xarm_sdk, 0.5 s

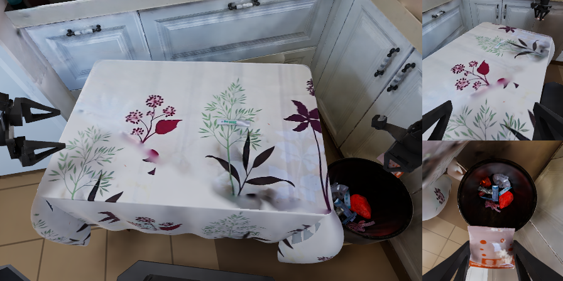R 572 -491 49, 1 2 -100, 77 -64 -1, 52. L 502 333 195, 46 -79 -42, -87 -50 0, 99. Base. Camera 209 -77 677, 52 9 -85, 12 -99 -4
right.set_servo_cartesian([572.0, -490.8, 48.7, -179.6, -1.2, 50.0])
right.set_gripper_position(441)
left.set_servo_cartesian([501.8, 333.1, 195.0, -179.4, -65.4, -60.4])
left.set_gripper_position(845)
base.move(0.0, 0.0, 0.0)

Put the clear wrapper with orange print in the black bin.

right.set_servo_cartesian([572.2, -490.8, 46.7, -179.7, -0.3, 50.2])
right.set_gripper_position(90)
left.set_servo_cartesian([501.8, 332.9, 195.3, -179.3, -65.5, -60.6])
